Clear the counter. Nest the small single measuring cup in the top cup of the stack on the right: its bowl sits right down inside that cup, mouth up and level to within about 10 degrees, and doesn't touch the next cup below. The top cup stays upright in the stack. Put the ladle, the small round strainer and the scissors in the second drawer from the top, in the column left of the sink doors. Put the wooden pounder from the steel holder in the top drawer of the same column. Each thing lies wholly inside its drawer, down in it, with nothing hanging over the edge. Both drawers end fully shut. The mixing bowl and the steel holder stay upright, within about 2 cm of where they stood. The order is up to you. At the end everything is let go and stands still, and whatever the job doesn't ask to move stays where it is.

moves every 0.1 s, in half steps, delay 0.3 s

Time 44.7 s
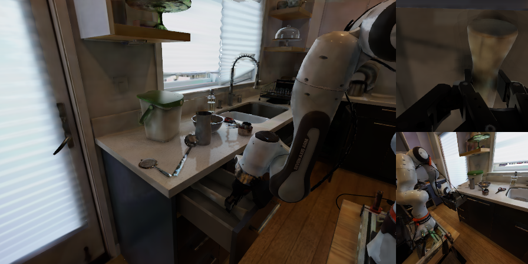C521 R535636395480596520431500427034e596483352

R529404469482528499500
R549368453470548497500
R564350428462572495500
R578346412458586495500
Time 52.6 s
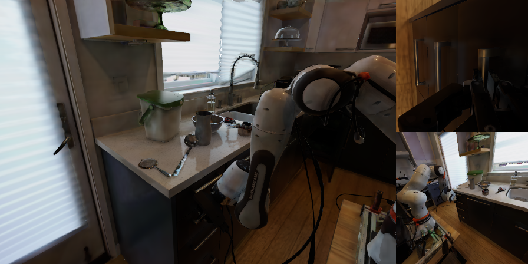C521 R505660405457588520435455561013e576514370

R564500442496502488490
R596500413494502484490
R633500378491504476490
R662500351489504470490
R681500335487504466490
R691500324487504464490
R693500324487504464490
R693500324487504464490
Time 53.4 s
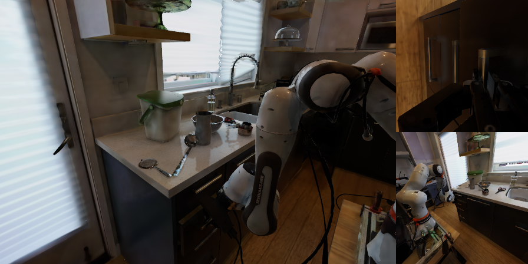C521 R514660397461590520434458562013e576510365

R683500333487504468490
R676500341487504470490
R652500364487502476490
R631500384489502478490
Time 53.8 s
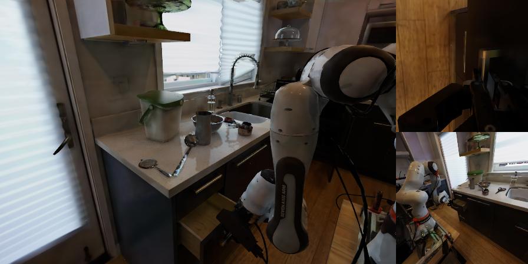C521 R533660379472594518431467564013e577503355

R598500415491502482490
R570500440494502486490
R553500456496502488490
R543500467496502490490
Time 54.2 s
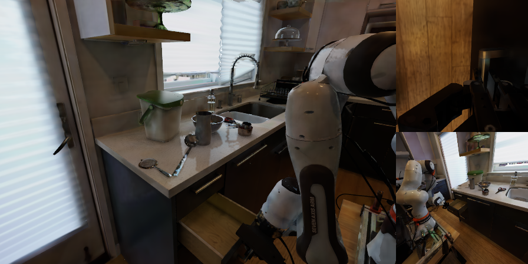C521 R548660364479597515429475566014e578500348

R541500469496502490490
R541500469496502490490
R539500469496502490490
R537500471496502492490
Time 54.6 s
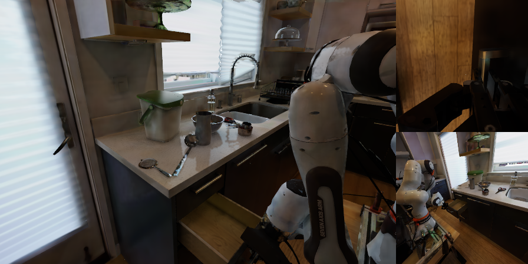C521 R551660361481597514429476566014e578499346

R537500473496502492490
R535498473496502492514
R535498473496502492510
R537474471496502492510
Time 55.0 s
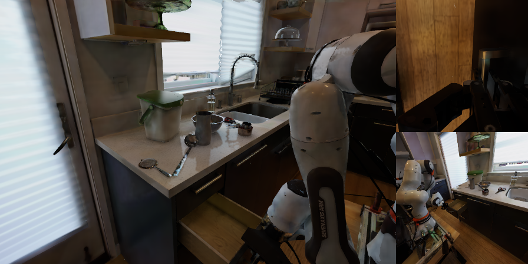C521 R552660361481597514429477566014e578499346

R537448475496502492500
R531412481494496490500
R526380485492490490500
R498348502490470492500
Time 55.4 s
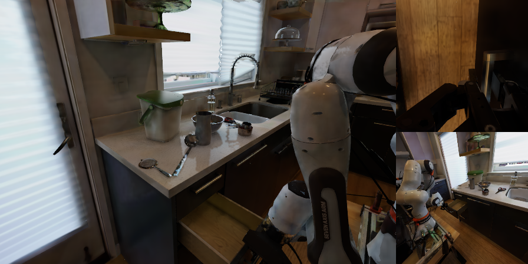C521 R553660359482598513428478566024e580497345

R473326523488450496500
R443324546492440498500
R424330564496436500500
R412344579502436498504
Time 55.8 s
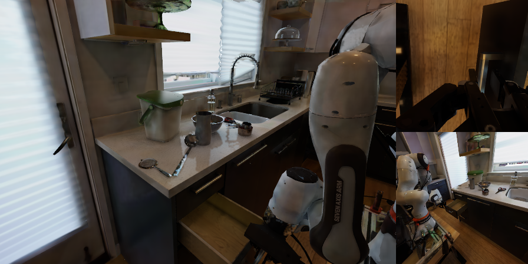C521 R552648355486599507422485561024e592485343

R398360577506438498500
R390374577508440496506
R384386581512442494500
R384392587512442492505
